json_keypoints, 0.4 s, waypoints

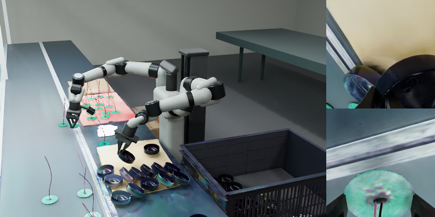R 534 -160 50, 14 -5 -99, 28 96 0, 55. L 392 320 83, 41 -3 -91, -81 46 -37, 9. Base. Camera 717 1759 822, -32 -88 -34, -94 34 0
{"right": {"points": [517.1, -154.3, 169.1, 523.5, -195.8, 50.6, 544.7, -123.5, 50.3]}, "left": {"points": [343.3, 322.7, 192.4, 380.4, 326.3, 77.4, 404.1, 312.9, 88.3]}, "base": [0.0, 0.0, 0.000]}

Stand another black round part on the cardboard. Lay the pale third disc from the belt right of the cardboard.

{"right": {"points": [490.2, -131.8, 178.3, 496.7, -168.8, 59.9, 517.8, -107.9, 59.6]}, "left": {"points": [347.0, 279.9, 195.3, 364.4, 285.3, 76.2, 381.6, 275.9, 80.0]}, "base": [-0.1, 0.0, 0.000]}
